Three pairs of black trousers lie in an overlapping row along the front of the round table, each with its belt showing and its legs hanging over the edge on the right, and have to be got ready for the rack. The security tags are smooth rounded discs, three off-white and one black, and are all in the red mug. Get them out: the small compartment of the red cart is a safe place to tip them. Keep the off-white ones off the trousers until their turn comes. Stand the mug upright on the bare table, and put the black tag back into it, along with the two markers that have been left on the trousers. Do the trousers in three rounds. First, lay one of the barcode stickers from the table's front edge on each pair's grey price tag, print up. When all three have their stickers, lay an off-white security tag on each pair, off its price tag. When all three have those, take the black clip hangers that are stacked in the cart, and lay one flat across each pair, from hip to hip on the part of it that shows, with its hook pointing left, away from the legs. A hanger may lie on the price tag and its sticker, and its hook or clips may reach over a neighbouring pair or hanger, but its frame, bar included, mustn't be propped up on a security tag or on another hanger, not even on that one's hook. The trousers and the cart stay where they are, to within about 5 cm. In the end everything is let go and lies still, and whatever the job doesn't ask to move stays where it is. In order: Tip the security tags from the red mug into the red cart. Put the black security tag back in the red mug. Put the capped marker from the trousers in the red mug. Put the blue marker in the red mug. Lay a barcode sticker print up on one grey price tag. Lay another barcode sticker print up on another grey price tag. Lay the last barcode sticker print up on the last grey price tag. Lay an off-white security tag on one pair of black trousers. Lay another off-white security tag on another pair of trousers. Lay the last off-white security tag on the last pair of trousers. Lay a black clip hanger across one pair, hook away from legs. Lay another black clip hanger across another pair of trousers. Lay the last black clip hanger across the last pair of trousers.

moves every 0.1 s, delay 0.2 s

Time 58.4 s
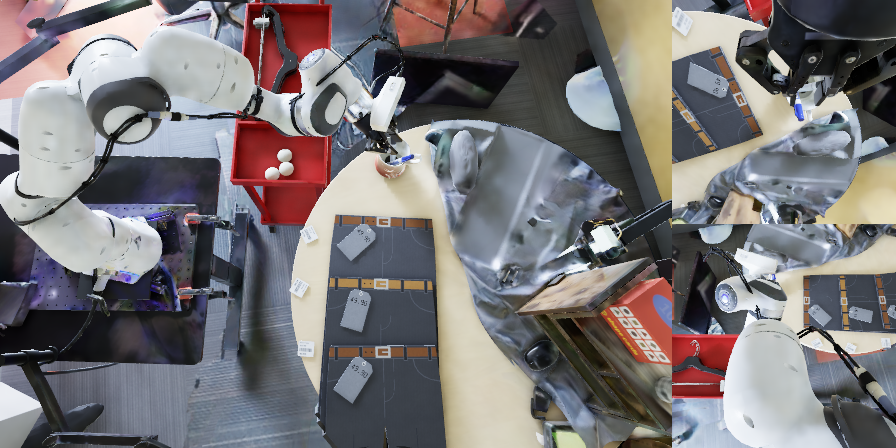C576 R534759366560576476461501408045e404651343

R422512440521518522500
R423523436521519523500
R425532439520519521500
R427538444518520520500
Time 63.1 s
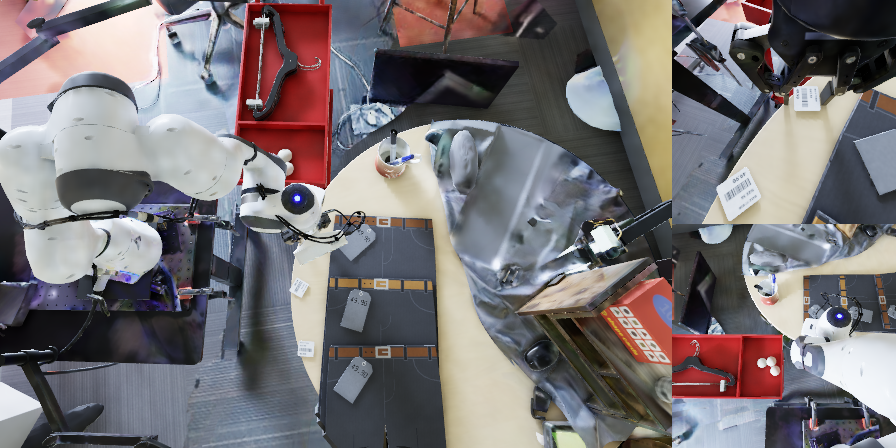C576 R475800315500600500409500458054e409642314

R500503501
R499503501
R499503501
R499503501
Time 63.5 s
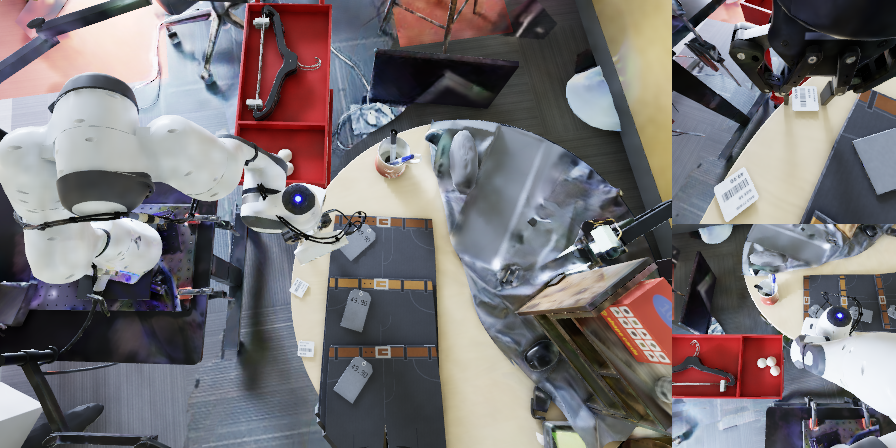C576 R476800315500600500409500458054e409642314

R499503501
R499503500
R499503500
R499503500
R499501500500499501480
R499499500500499501480
R498499500500500501483
R496498500500500501494
R495497499
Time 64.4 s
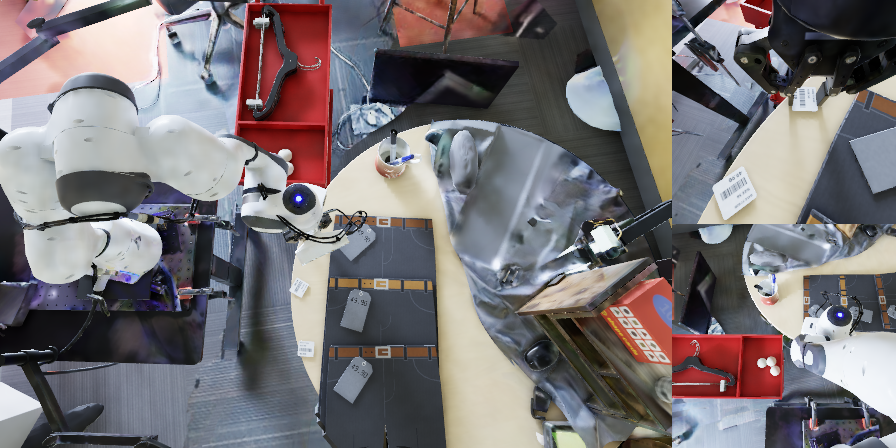C576 R476799315501600500410501457039e409642314

R495497499
R495497499
R495497499
R495497499
R495497499
R495497499
R495497499
R495497500
R495497499
R496497499
R497497499
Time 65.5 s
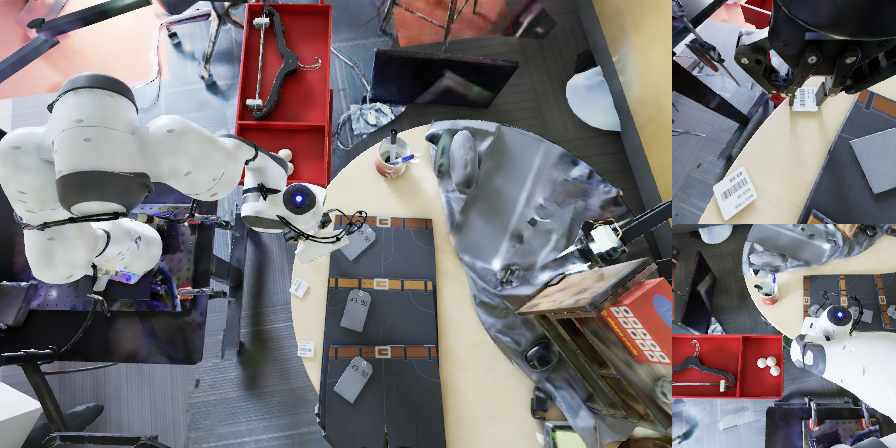C576 R476799315500600500410500457039e409642314

R499497499
R501497500
R503497500
R504497500
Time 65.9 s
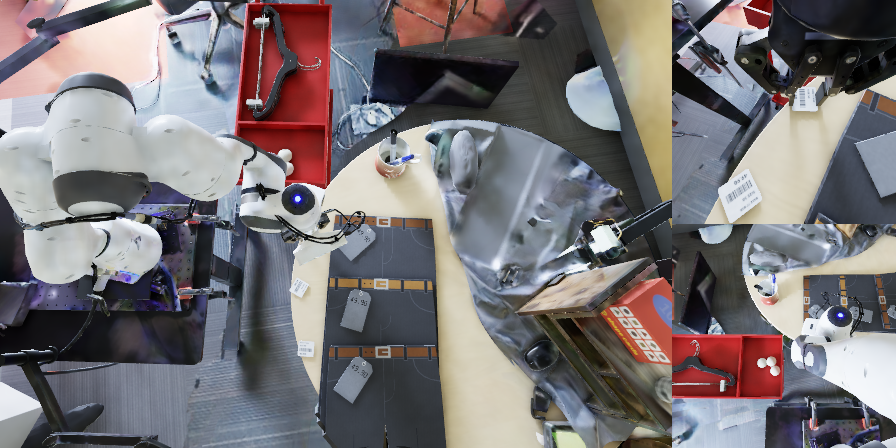C576 R474799315499600500410499457039e408641314

R504498500
R503498500
R503499500
R502500500
